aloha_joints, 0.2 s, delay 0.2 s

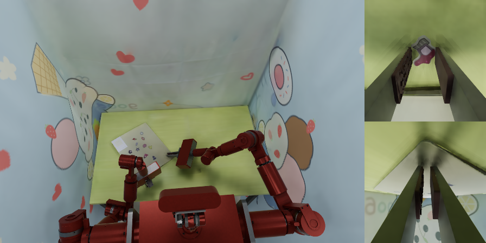R joints -165 -107 132 -84 -23 15 -31, 459 69 21, 27 76 -58, -95 33 -1, 7. L joints 54 103 101 98 6 -135 -42, 298 191 12, 0 1 -100, -50 86 0, 24. Camera -98 20 1218, 55 -3 -84, -7 -100 -1
[0.950, 1.804, 1.763, 1.708, 0.110, -2.358, -0.741, 0.26, -2.882, -1.874, 2.299, -1.466, -0.403, 0.260, -0.545, 0.07]

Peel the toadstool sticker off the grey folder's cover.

[0.950, 1.804, 1.763, 1.709, 0.110, -2.358, -0.741, 0.38, -2.882, -1.874, 2.299, -1.466, -0.403, 0.260, -0.545, 0.05]
